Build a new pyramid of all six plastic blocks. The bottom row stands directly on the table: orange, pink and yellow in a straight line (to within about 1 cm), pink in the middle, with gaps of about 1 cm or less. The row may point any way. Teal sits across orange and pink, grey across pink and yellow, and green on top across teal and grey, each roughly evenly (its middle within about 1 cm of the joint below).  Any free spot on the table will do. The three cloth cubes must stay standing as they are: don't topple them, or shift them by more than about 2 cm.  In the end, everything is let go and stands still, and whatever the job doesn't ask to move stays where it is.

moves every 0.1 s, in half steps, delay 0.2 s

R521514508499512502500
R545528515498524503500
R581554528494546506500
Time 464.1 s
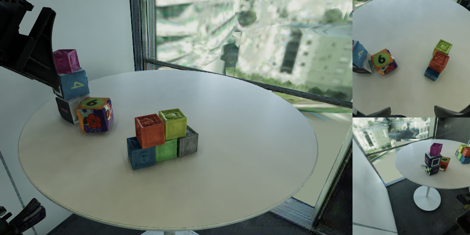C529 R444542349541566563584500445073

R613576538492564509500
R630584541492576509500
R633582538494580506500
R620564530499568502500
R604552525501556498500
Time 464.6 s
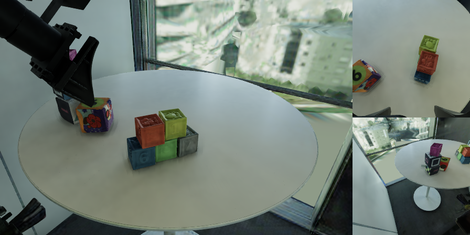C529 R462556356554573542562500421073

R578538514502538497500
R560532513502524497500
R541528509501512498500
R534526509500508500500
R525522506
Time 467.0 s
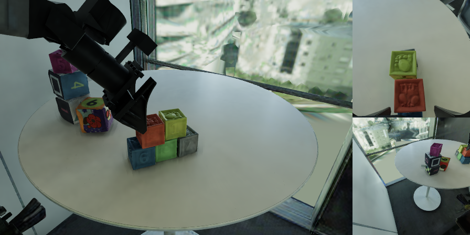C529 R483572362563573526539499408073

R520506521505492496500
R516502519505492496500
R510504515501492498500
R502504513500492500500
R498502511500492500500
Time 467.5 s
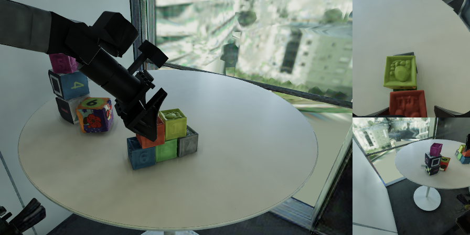C529 R488577364564572526538499407073

R497502510500492500500
R497500510500492500500
R497502510500492500500
R498502508500494500500
R499502506
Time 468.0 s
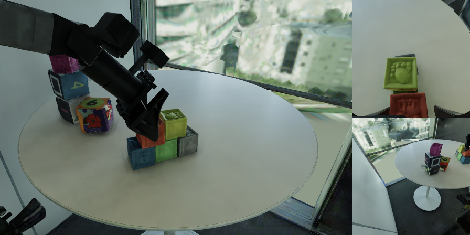C529 R488577364564572526539499408073

R498502503
hold
hold
hold
R500500500500500500460
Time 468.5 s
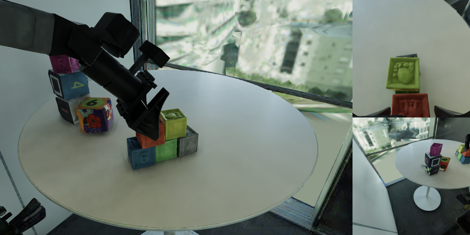C529 R488577365564572528541499409073

R500500500500500500460
R500500500500500500473
R499500497500500500489
R499498497500500500489
R499498497500500500489
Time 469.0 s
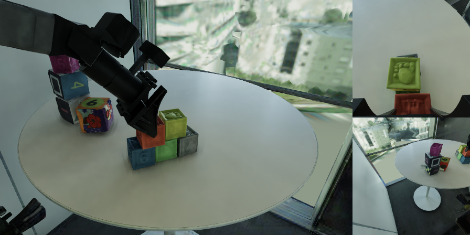C529 R488577365563572528541500409045

R491476495
R484452492
R479406480
R479364469500498500490
R520364447503496499490
R557382425504494498490
R596446411
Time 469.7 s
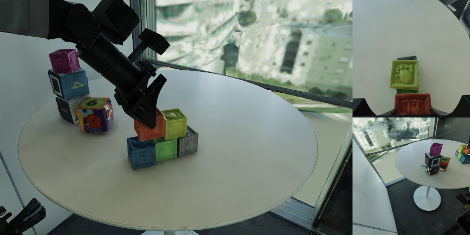C529 R488565365563572529542500409045

R614506408495494504490
R612564439491488506490
R606602471491482511490
R596618500495482509490
R595608517501482503490
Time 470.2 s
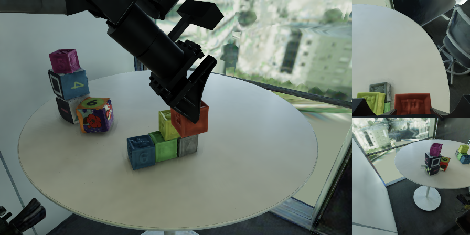C529 R511560348565571528539500408045

R581582525505486496490
R573558530506488490490
R555536529507492488490
R547522526506494490490
R538514518505496491490
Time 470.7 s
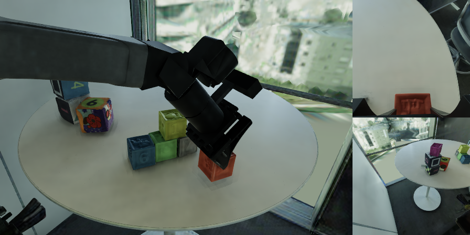C529 R526587350558576531547500412045

R533510515505498491490
R524508507503500495490
R519508504
R514502504
R512498500
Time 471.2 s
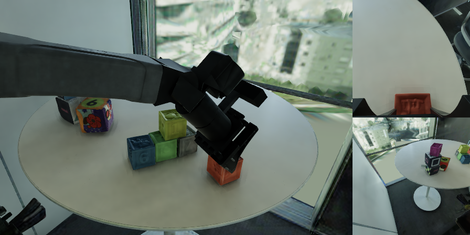C529 R531591352559574533549500413045

R509500501
R509498501
R507498500
R507498500
R505498499
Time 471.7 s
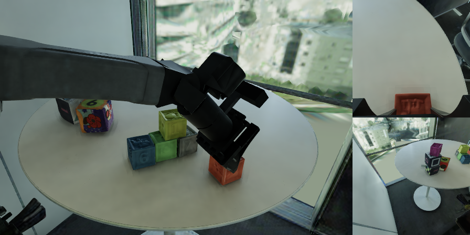C529 R531591353560573533549500413045

R505498499
R504500498
hold
hold
hold
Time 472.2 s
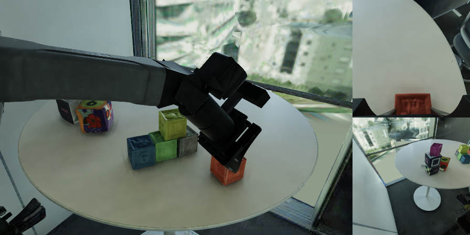C529 R532590352560573533548500412045

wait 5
R499506502
R499512502
R499512502500500500530
R499514502500500500530
R496514500499500502522
R494514499
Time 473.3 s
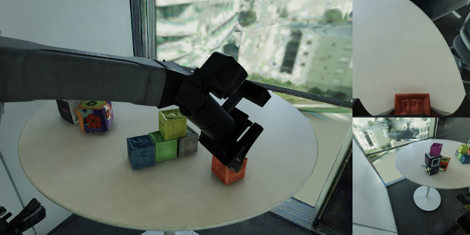C529 R533590353561572534548500412062

R485486493
R477460488
R458410484500490504500
R440360480501482503500
R416316489505470496500
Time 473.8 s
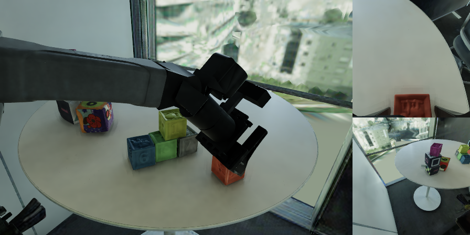C529 R533591353561572534549500413074

R401288501508462491500
R375310525511456490500
R351358541508454495500
R327420566503452502500
R315460582500450504500
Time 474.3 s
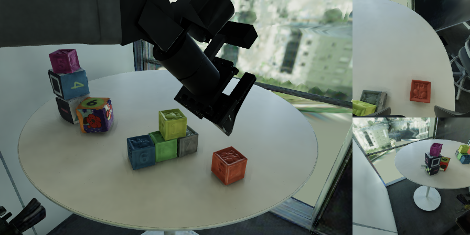C529 R517558353557567549564501424074

R317476586500450504500
R329466582502452501500
R340448576507456497500
R342438573509458494500
R338438571509458494500
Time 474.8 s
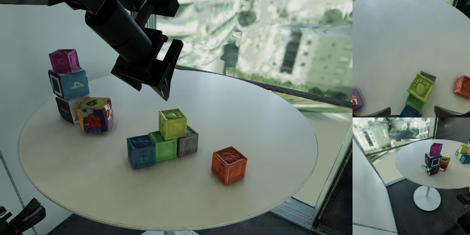C529 R484554372536568564586503448074

R338442571509458494500
R341448570508458495500
R341452566508458495500
R347452564507460497500
R350444563508460495500
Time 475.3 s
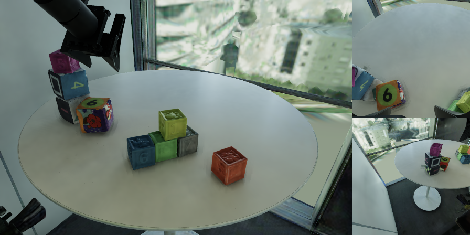C529 R453547389517564575597503476074

R373444556509468496500
R395462551507476497500
R424496536497488501500
R447512529493496500500
R468518518492502502500
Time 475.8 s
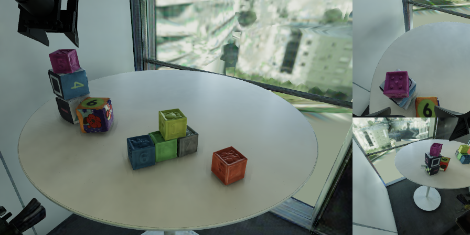C529 R427538403501558582600500499074

R479512511495504501500
R490504501496506502500
R494496499497506501500
R495494497497506501500
R495494497
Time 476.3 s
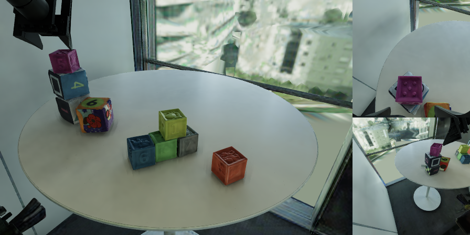C529 R423541406499560580600501501074

R493496496
R493498496
R493500496
R496500495
hold
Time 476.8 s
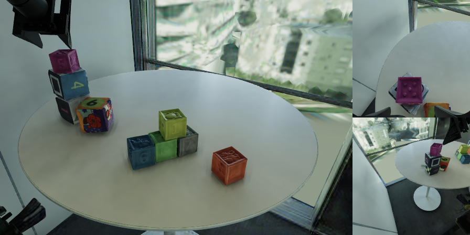C529 R422540406501560580600501499074

hold
hold
hold
hold
hold
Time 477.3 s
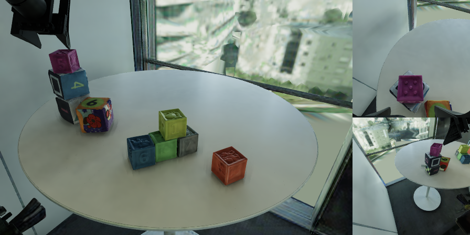C529 R422540405501561579600501498074

R499518521
R500536539503502499500
R500550551
R498552557503504499500
R499542548
R500532539
R502516532507502500500
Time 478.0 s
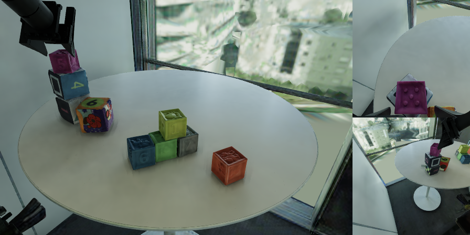C529 R422548411502562578600501497074

R502502527510502499500
R501494522510502499500
R501496517508500498500
R500500512
R499502509
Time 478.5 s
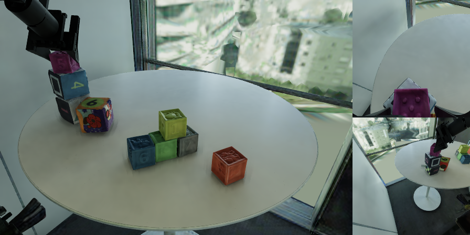C529 R422552415503562579600501496074

R499504509
R499504506
R500506504
R499508502
R498506499
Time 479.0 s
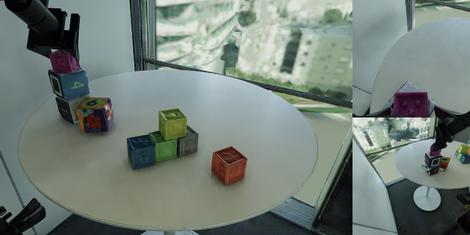C529 R422551417503560580600501496074

hold
hold
hold
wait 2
R500498500498500499460
R500498500498500499460
